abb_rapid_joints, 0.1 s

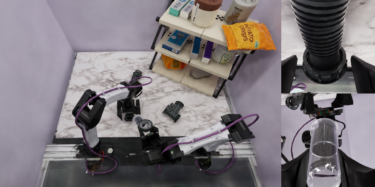R joints 103 81 47 -28 55 -113, 84 23 172, 72 45 -53, -44 88 17, 46. L joints -39 105 68 -58 3 -43, 193 108 37, -10 2 -99, 6 -100 -2, 85. Camera -156 39 940, 50 0 -87, -1 -100 0
T_ROB_R: MoveAbsJ [103.1,81.2,47.3,-27.7,54.6,-112.7], vmax, fine, tool0;
T_ROB_R: g_MoveTo 46.1;
T_ROB_L: MoveAbsJ [-39.1,104.7,67.8,-57.7,3.4,-42.9], vmax, fine, tool0;
T_ROB_L: g_MoveTo 85.2;

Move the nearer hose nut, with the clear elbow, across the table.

T_ROB_R: MoveAbsJ [103.7,81.3,48.2,-29.9,57.5,-114.0], vmax, fine, tool0;
T_ROB_R: g_MoveTo 0.0;
T_ROB_L: MoveAbsJ [-38.8,105.7,67.5,-55.7,3.6,-42.5], vmax, fine, tool0;
T_ROB_L: g_MoveTo 85.6;
